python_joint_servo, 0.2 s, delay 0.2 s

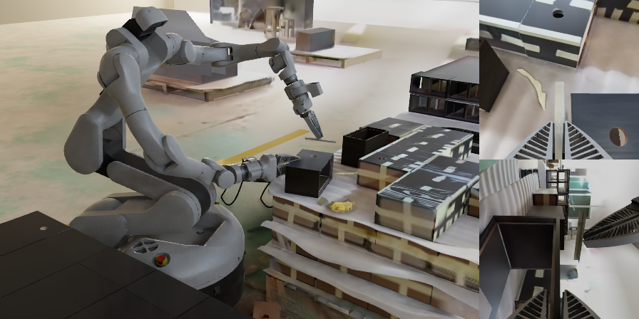R joints -14 -17 -99 -83 -38 -31 -29, 488 272 107, 66 75 0, 0 0 100, 14. L joints 40 78 1 -105 -110 69 34, 538 424 174, 50 -2 -87, -5 -100 0, 9. Camera 970 -1732 861, -32 88 -34, 94 34 0
right.servo_j([-0.251, -0.292, -1.728, -1.454, -0.664, -0.545, -0.501])
right.gripper.move(0.014)
left.servo_j([0.703, 1.360, 0.010, -1.831, -1.928, 1.198, 0.597])
left.gripper.move(0.009)

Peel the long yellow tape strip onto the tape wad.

right.servo_j([-0.195, -0.473, -1.742, -1.761, -0.702, -0.638, -0.407])
right.gripper.move(0.000)
left.gripper.move(0.000)
